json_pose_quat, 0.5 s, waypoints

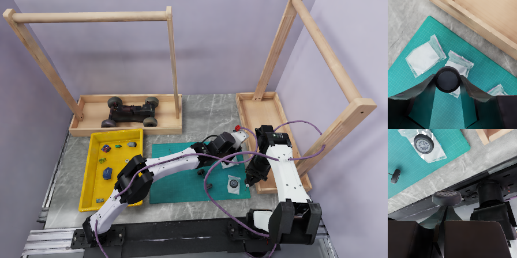R 151 -289 146, -3 7 -100, -59 -81 -4, 1. L 307 -241 98, 49 -63 -61, -80 -60 -3, 34. Camera -156 -49 972, 57 -3 -82, -5 -100 1
{"right": {"position": [0.151, -0.289, 0.146], "rotation": [0.030, -0.950, 0.309, 0.027], "gripper": 0.001}, "left": {"position": [0.307, -0.241, 0.098], "rotation": [0.187, 0.797, -0.409, 0.402], "gripper": 0.034}}

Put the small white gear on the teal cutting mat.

{"right": {"position": [0.145, -0.291, 0.144], "rotation": [0.017, -0.953, 0.298, 0.050], "gripper": 0.000}, "left": {"position": [0.304, -0.241, 0.050], "rotation": [0.163, 0.834, -0.416, 0.323], "gripper": 0.020}}
